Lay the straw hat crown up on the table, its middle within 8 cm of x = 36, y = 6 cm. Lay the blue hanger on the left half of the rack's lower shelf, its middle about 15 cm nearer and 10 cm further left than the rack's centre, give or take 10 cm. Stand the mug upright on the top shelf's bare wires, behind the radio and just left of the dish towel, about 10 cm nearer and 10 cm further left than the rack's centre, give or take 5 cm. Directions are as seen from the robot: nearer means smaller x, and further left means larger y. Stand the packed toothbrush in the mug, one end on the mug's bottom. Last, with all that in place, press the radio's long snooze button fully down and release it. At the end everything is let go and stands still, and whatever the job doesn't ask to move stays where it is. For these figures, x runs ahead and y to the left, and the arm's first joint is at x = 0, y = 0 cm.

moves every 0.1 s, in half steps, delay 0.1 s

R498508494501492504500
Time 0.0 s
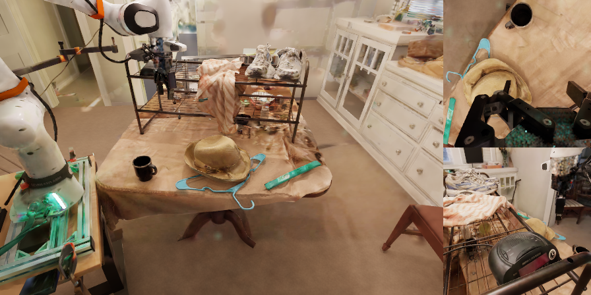C535 R446597471499598483442514580088e357498409

R496516490502482506500
R494528481505470512500
R492536475509460516500
R492542473512454519500
R489544472514452519500
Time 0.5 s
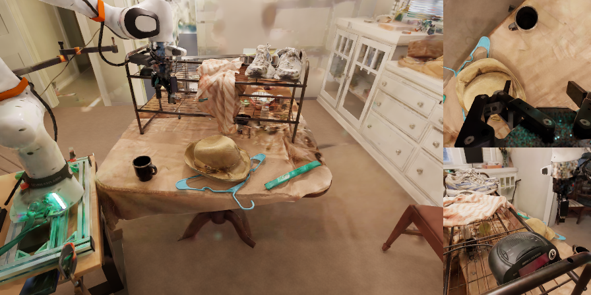C535 R445601468496598483430509571088e357498409

R489546472516450518500
R488546474516450518500
R486546475517448517500
R486544475516448515500
R486544475518448514500
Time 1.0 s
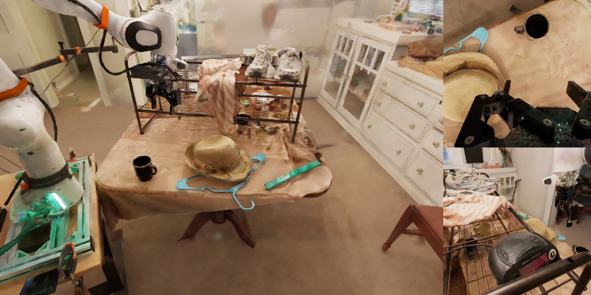C535 R443609461488598487411496546088e358498408

R486544475519450513500
R486544475522450513500
R486544475522450513500
R486544475522448510500
R486544475522448510500
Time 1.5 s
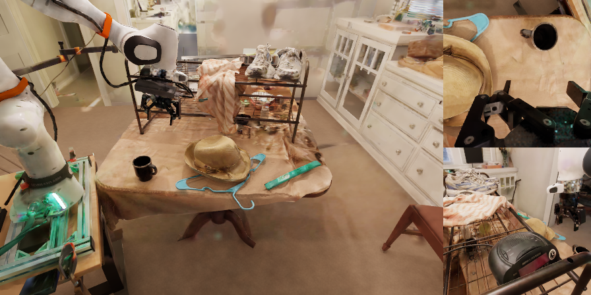C535 R440618455482598493402483511088e359498406

R483544475524448509500
R485542474525450507500
R485542474524450506500
R485542474525450504500
R485542474525450504500
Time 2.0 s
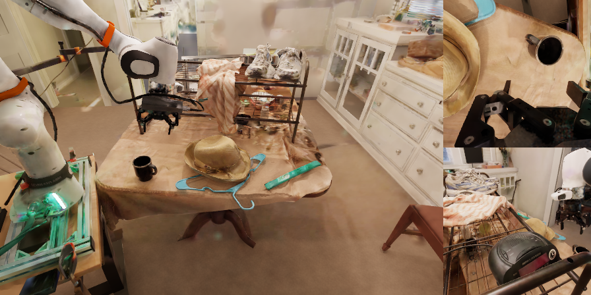C535 R437626448478597498405478477088e359498405

R482542473527450503500
R483540472527450500500
R483540472527450500500
R483540472528450499500
R482540473527450498500
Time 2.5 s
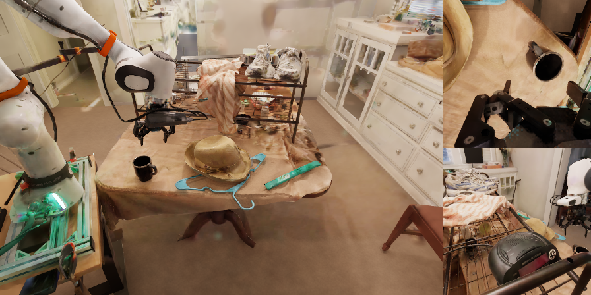C535 R434633442475597504417481448088e360498403

R482538473527452498500
R485534476526458496500
R488528484523466496500
R491524487519472494500
R494520490516476494500
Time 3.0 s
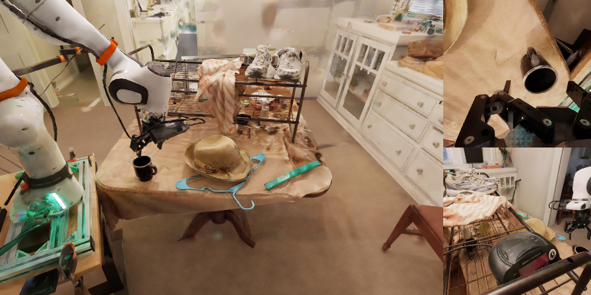C535 R430639437474596510434490426088e361498401

R495518491514478495500
R495514494513480497500
R497510497511486498500
R500510497510488496500
R499512496510486496500
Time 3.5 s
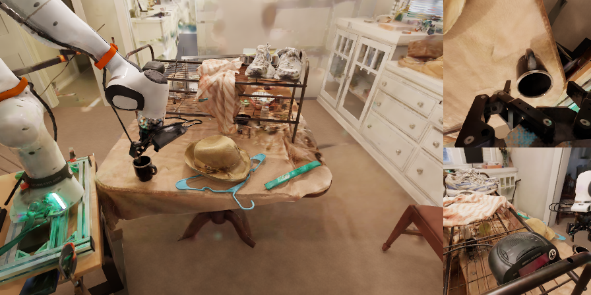C535 R428642434473596513444495417088e361499401

R499514496510488496500
R499510498509492498500
R501508502506496498500
R505506503
R504504505
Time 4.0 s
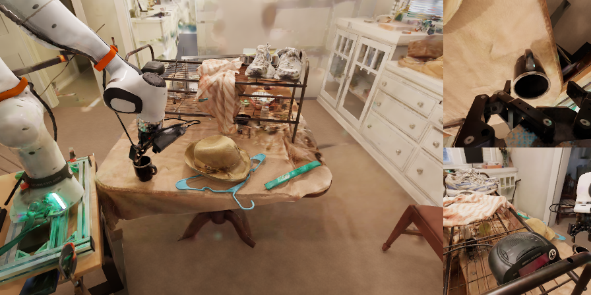C535 R428643433473595514449498414088e361499400

R504504505
R505504503
R504504502
R503502500
hold
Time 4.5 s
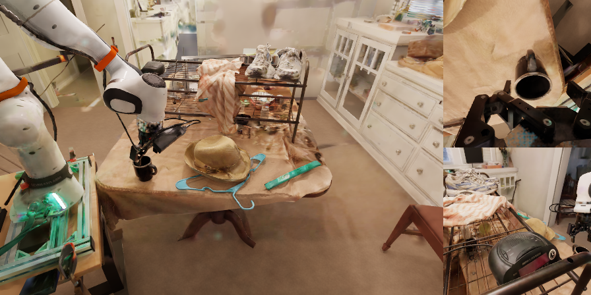C535 R428643434474595515449500414088e361499400

hold
hold
hold
R503516500
R504532499
R501548502
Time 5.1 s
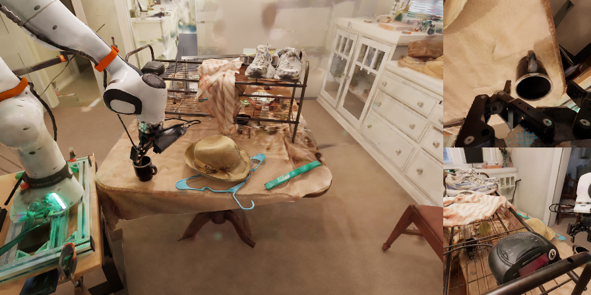C535 R428644434475595516449501414088e363499401

R497556503500498503500
R491556505
R485550508
R481540509
R477532513
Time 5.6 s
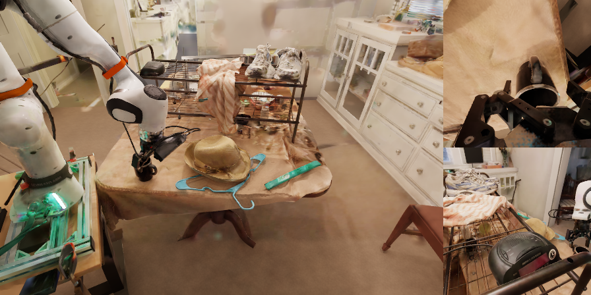C535 R427654435474595516449501414088e370500406

R482518510
R481512512
R481506514
R482504513
R481502514
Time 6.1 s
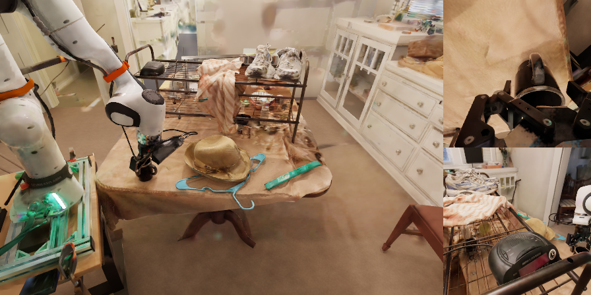C535 R424657436473595516449500414088e372500408

R481500514
R483498515
R482496516
R482494516
R485494513
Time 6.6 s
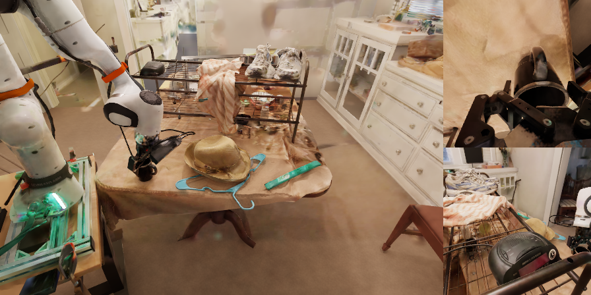C535 R421658438473595516450500413088e372500409

R488492511
R492490509
R494490508
R495490510
R495490510
R495490507
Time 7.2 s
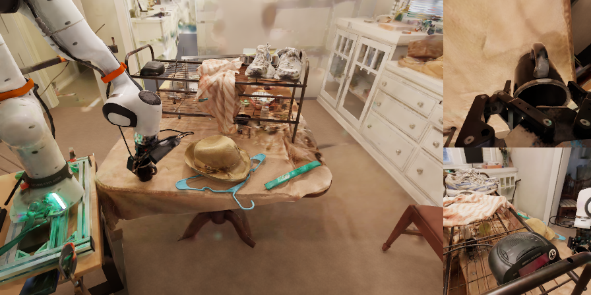C535 R420658439473595515450500413088e372500409

R497490505
R498492501
R499496498
R499500496
R500502494
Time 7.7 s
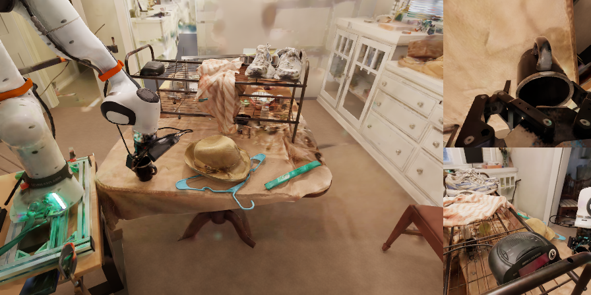C535 R419657440474595516449501414088e370500408

R502502496
R502502496
hold
hold
hold
R502502499500498500460
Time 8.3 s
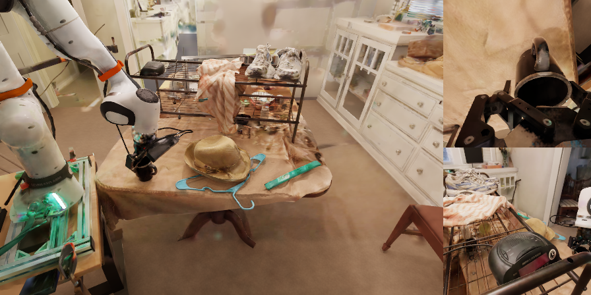C535 R419657439474595516449501414088e370500407

R502502499500498500460
R502502499500498500460
R502502499500498500460
R502502499500498500460
R502502499500498500460
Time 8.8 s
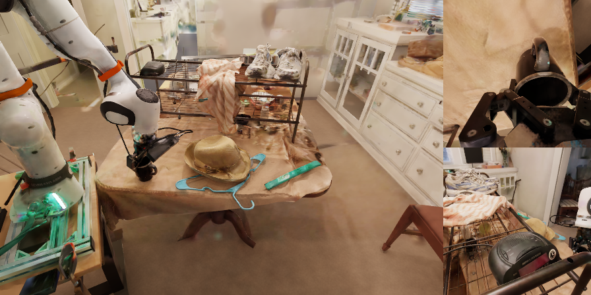C535 R419657439474595516449501414075e370500407

R503480503500498500460
R504458505
R512422526498506501490
R518386551500514503490
R525360577501518502490
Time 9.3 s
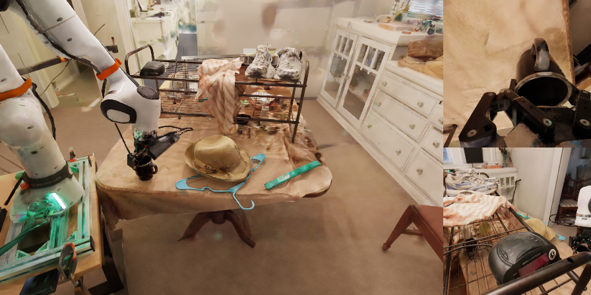C535 R421652441474595514450499414075e366499405

R527346588501520502490
R527346591500522503490
R525348592500522503490
R525354592498522504490
R527356594498522504490
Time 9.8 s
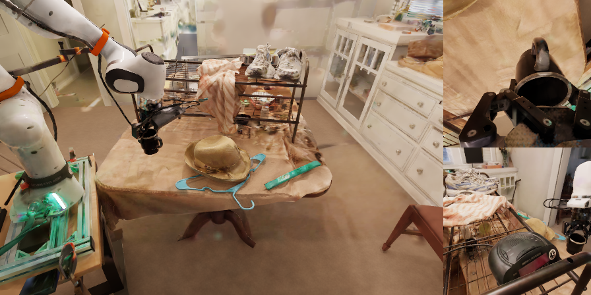C535 R427630455476596517441500419075e355498400

R524358596498522504490
R523358599500522506490
R522356601501522504490
R523356602501522504490
R520356605503524503490
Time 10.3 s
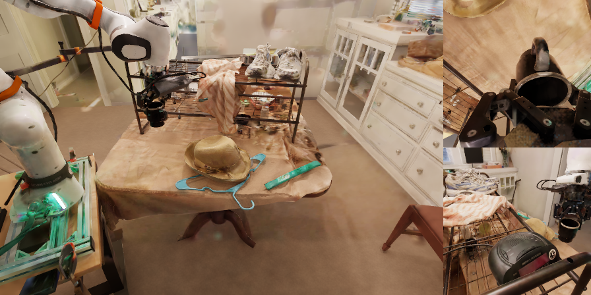C535 R434607471480596519432500427075e352498399

R520358608503524503490
R521362615503526503490
R521368620503526503490
R524378631503528503490
R528388638503530503490
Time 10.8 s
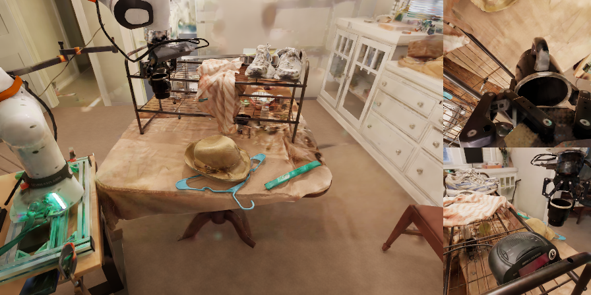C535 R439583487487597523422504438075e353498402

R527410634502528506490
R526428624501526507490
R525442616501524507490
R516460585501518507490
R516466585501518507490
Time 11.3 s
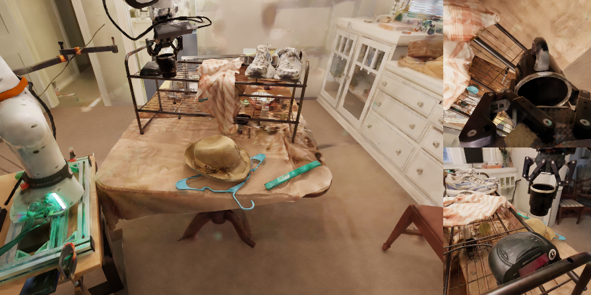C535 R444570507492596526413506451075e360499409

R517468589501520507490
R517466595500520506490
R519468606500522506490
R521474615500524506490
R520478608501522504490
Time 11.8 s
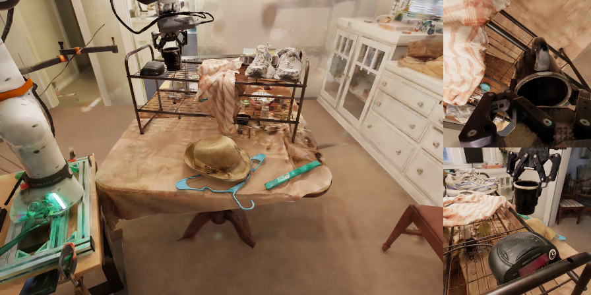C535 R448567520494596528408505462075e367500417

R523484611501522504490
R527488612501524504490
R524488606503522503490
R525494611503522503490
R525496614503522503490
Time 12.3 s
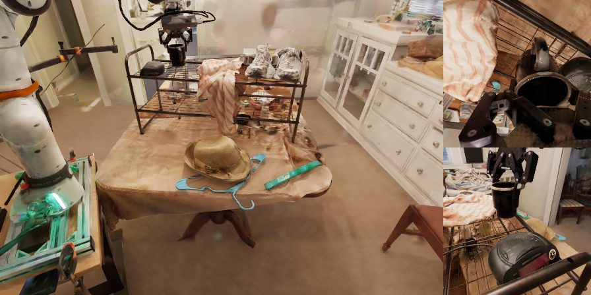C535 R452567536495596528403502475075e376504427

R524496609503522503490
R522500603504520502490
R518502593504518502490
R514500583503516500490
R511496573503514500490
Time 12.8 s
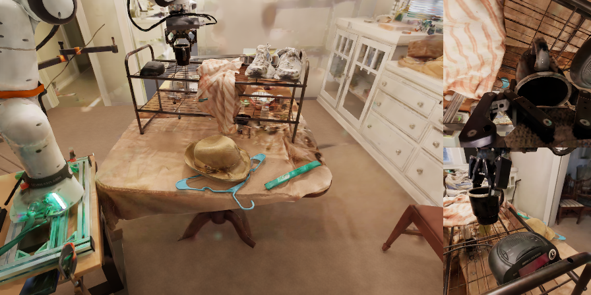C535 R456570548496596529401501484075e383509435

R506492564503512500490
R503494555503508500490
R500496548503508500490
R499498544503506500490
R497498542503506500490
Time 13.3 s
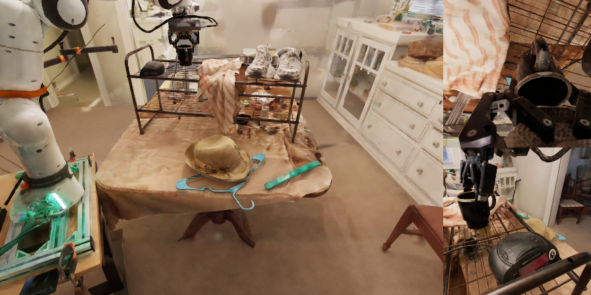C535 R458572554497596529401500489075e386513440

R497498542503506500490
R496496541504506499490
R496492538503506497490
R495488534
R492486531
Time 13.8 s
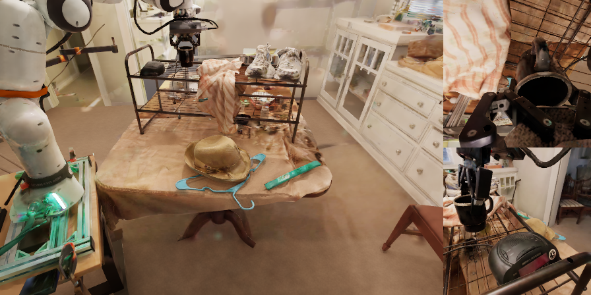C535 R459574556497596529400500491075e387515442

R491484529
R493486528
R493488525
R496494517
R502498509
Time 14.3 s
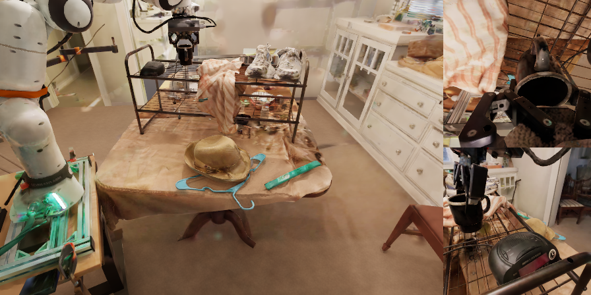C535 R457572560498595530400500492075e387515442

R506502500
R506502498
R503500495
hold
hold
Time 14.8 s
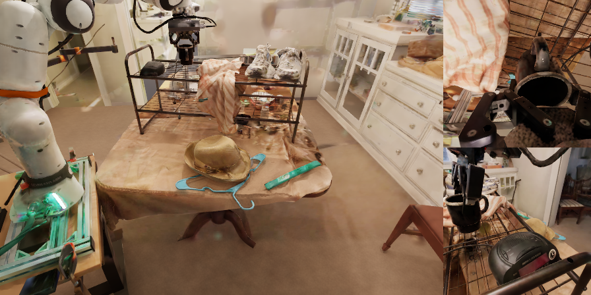C535 R458572560499595530400501493075e387516443

R496498498
R496500498
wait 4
R507508496
R514514498
R517518498
R517524501
R515526502
R514526504
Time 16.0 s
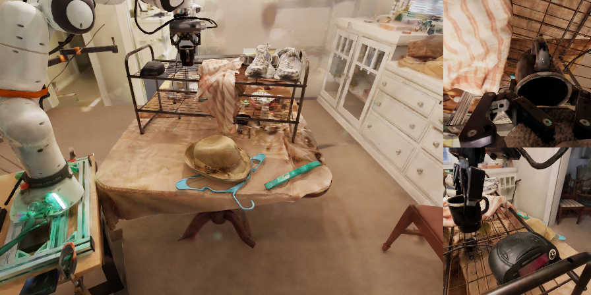C535 R460574560499595530400501494075e388516444

R512522505
R508520503
R507520502
R504516502
R504514502
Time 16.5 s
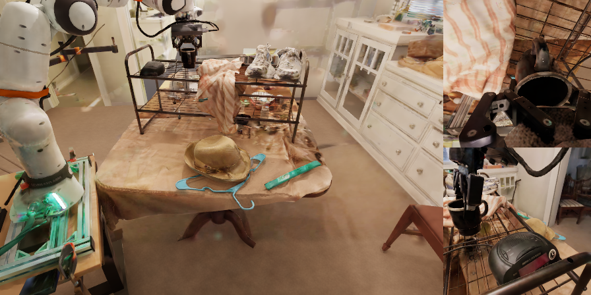C535 R461577560499596530400501494075e389517444

R503510500
R503510500
R503508500503496503514
R503508500503496503514
R503508500503498503514
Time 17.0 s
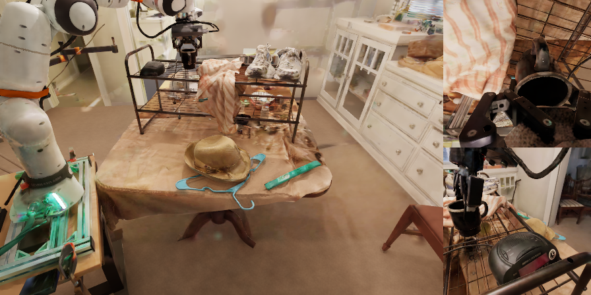C535 R461578560499596530400501493080e389517445

R498506501503498503508
R494508502
R493508504
R494506502
R498504501
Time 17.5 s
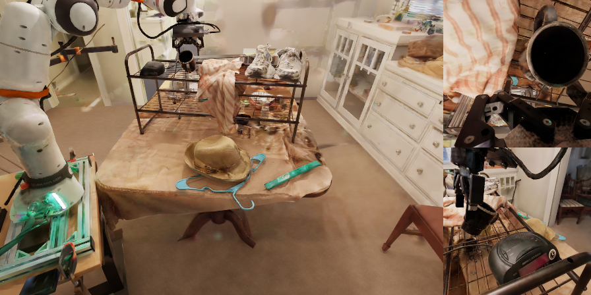C535 R461578560498595531400500492088e389517444

hold
hold
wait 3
R499500498506504498500
R499500496513506497500
R497502487519510497500
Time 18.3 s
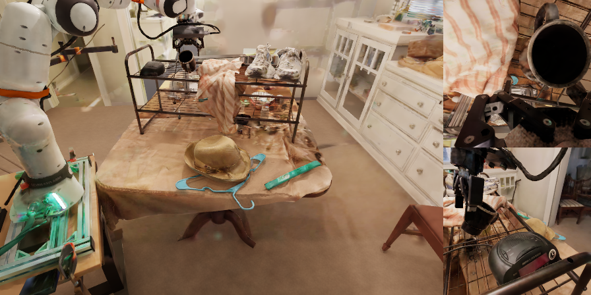C535 R462578561498595533400501493088e389517444

R490498474521512497500
R487494464526514496500
R481492458529514496500
R478494453530516495500
R476496449530516495500
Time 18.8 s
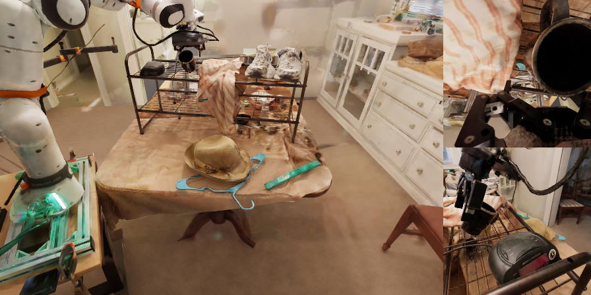C535 R464579562504586551400503502088e385512437

R475498447529514496500
R475500447530514498500
R478500448530514498500
R479500449527512498500
R480498456516508497500
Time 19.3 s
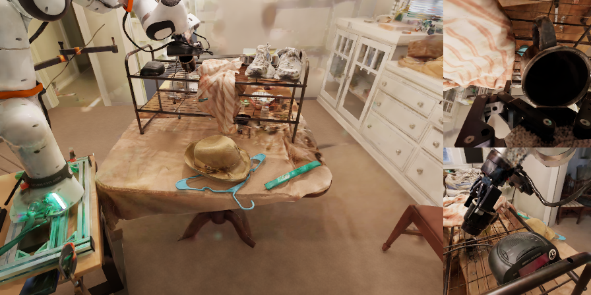C535 R463579558510574567401502512088e379506430

R480496462514506498500
R482492468516506497500
R483492472514504498500
R485494471511504498500
R485492471511504498500
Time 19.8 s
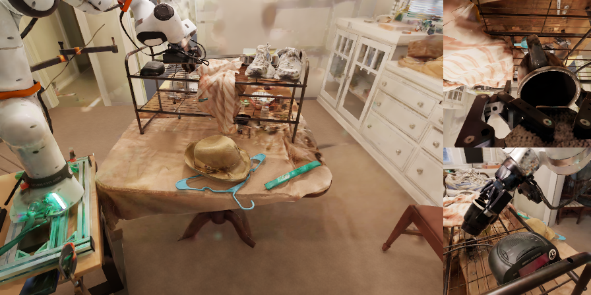C535 R462580553514566574401501517088e376504427

R487492477509502498500
R487490482
R488490486
R488490489
R489490491
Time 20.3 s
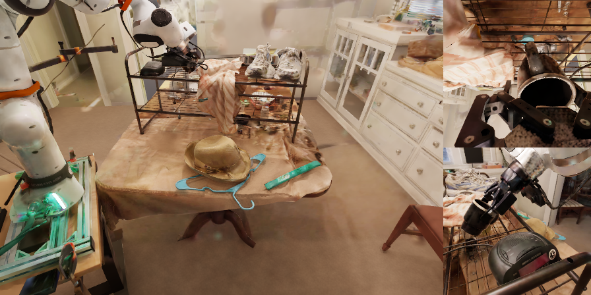C535 R462580551515563577402500519088e374503425

R489490491
R492490491
R493492492
R496496495
hold
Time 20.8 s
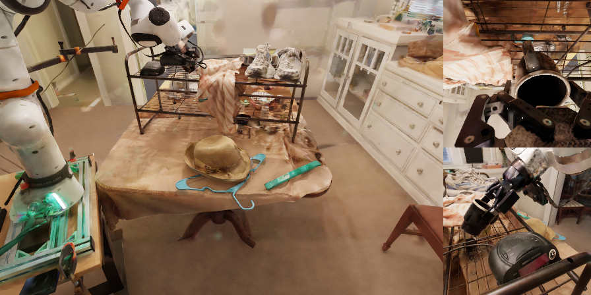C535 R460578550515562577402501519088e373503424

hold
R501504502
R503502503
R501502504
R501500504
R501500504
R503500503
R503502503
R503500503
R502504506
R502506509
R502506509
R502504509
R505504509500500500460
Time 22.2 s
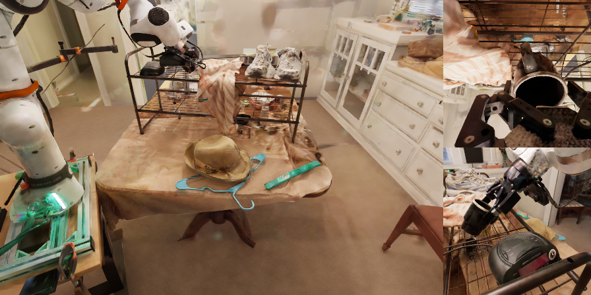C535 R460579550515563577402501518088e372503424

R505502509500500500460
R505502509500500500460
R505502509500500500460
R505502509500500500460
R504502507500500500460
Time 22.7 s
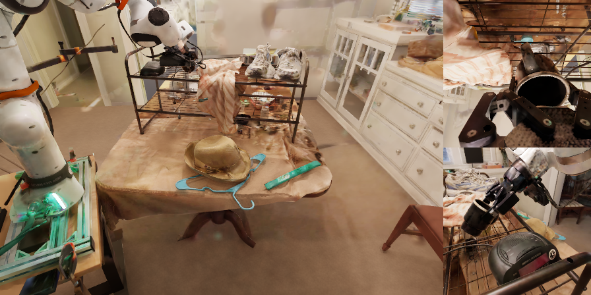C535 R460579550515563577402501518076e373503424

R505492509498502501490
R505482509498504504490
R504476510492510509490
R502472509489516515490
R498470510484522522490
R495466510483528526490
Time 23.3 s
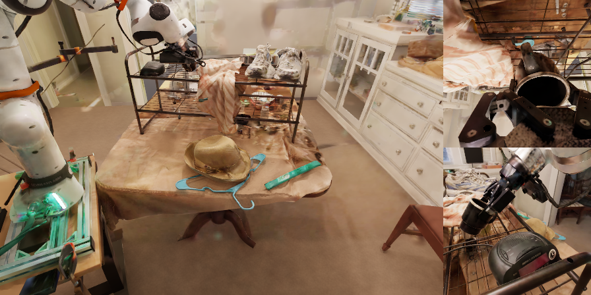C535 R461578551516566573403498523076e374503425

R495468510480534528490
R497470505478538530490
R498474504478540530490
R501476504477542528490
R504478505476546527490
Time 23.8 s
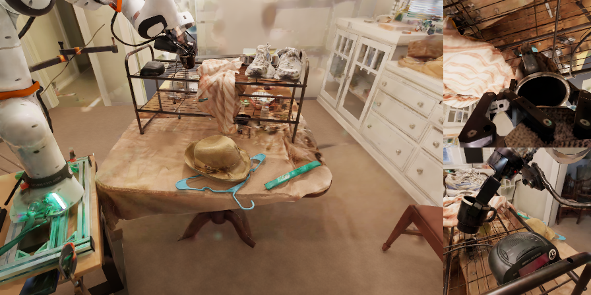C535 R460575554518578560411487543076e375504427

R504480505474548525490
R505480506476548524490
R505482506476550521490
R508484506476552518490
R508484506475552517490
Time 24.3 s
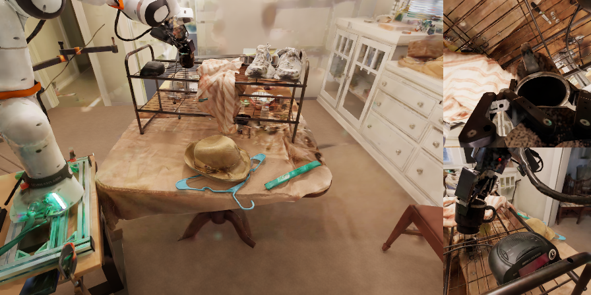C535 R460575556519588543428483567076e377506431

R508486506475554514490
R508486506475554511490
R511488506474554507490
R511488506474556504490
R511490506476552503490
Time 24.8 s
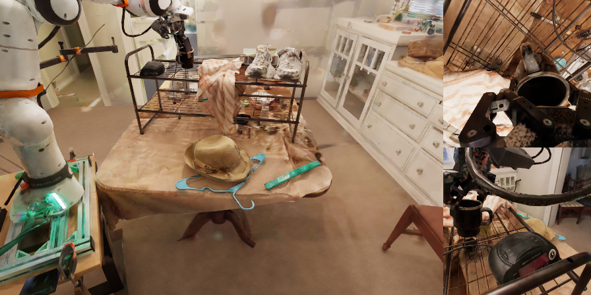C535 R459576558520595523453489588076e381511440

R511490506479550500490
R512490505482542497490
R511488501485534498490
R510484496489524496490
R508484493492516497490
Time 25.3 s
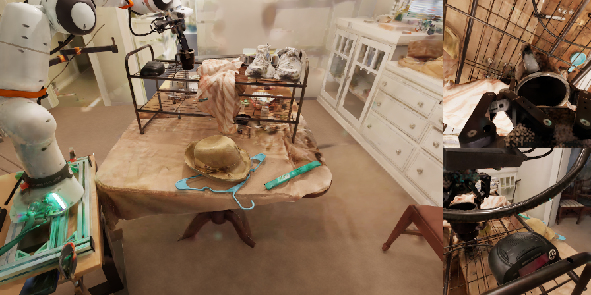C535 R459578560522597508475497597076e384518450

R508484491493512495490
R505484488493510495490
R504484486495508497490
R501484489495506497490
R501484492
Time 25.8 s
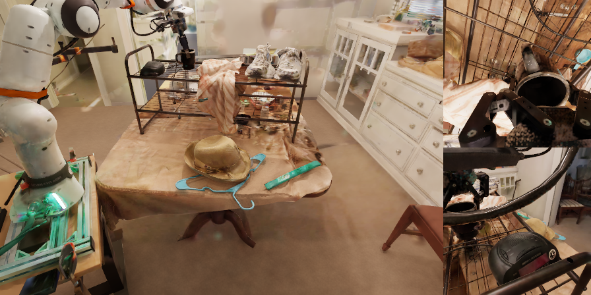C535 R461578560523597505481500598076e385521452

R499486496
R500492497
hold
hold
hold
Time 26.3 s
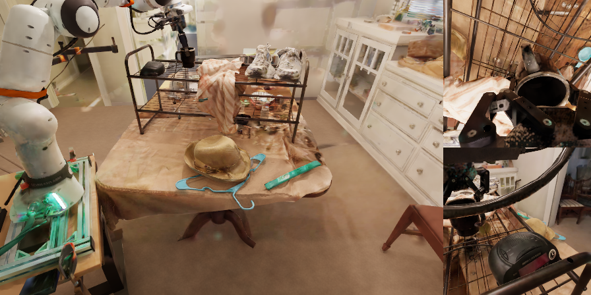C535 R461576559524597503482501598076e384521453

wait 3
R497504500
R498506501
R498510501
R498512501
R498512501
R498512501
R498512501
R498510501
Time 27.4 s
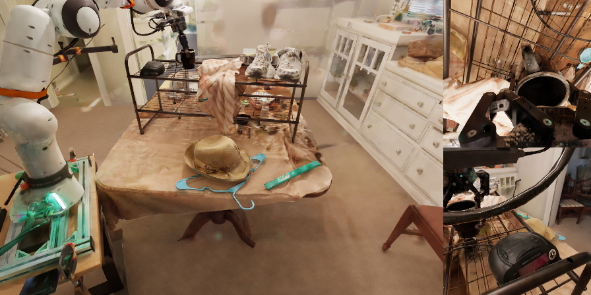C535 R461577559523597502482502598076e385521453

R500508503
R500506503
R500504503
R500504503
R500504503
R500504503
R500504503
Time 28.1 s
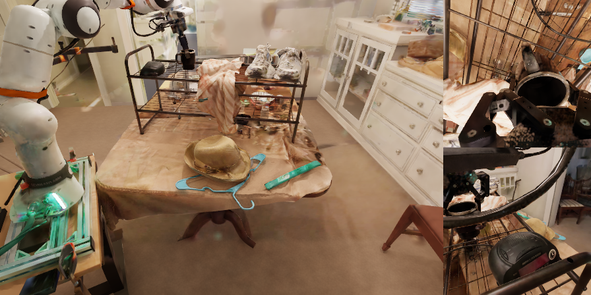C535 R461578559523597502482502598076e385521453

hold
R497504497
R497504497
R497504497
R497504497
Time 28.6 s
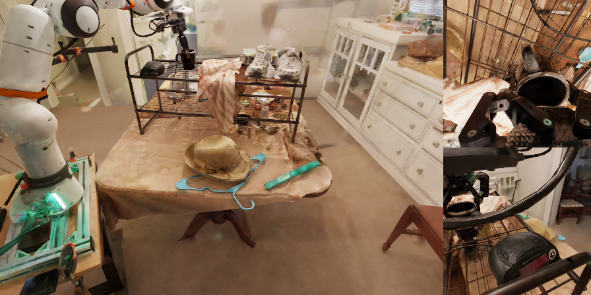C535 R461578560524597503481501598076e384521453

R497504497
R497504497
R497504497
R497506497
R497506497
R497506497
R497506497
R499506498
R499506498
R499506498498500501514
R497506500498500501513
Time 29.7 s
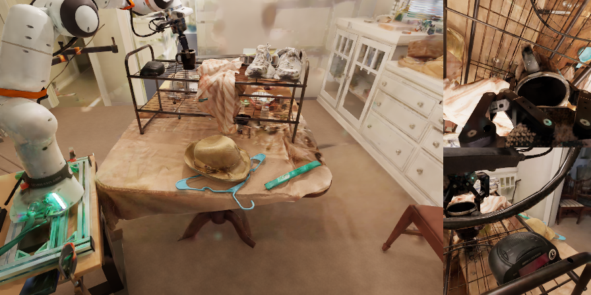C535 R461578559524597504482501598076e384521453

R497506500498500501513
R498502501500500500508
R502488506
R505482509
R507482508
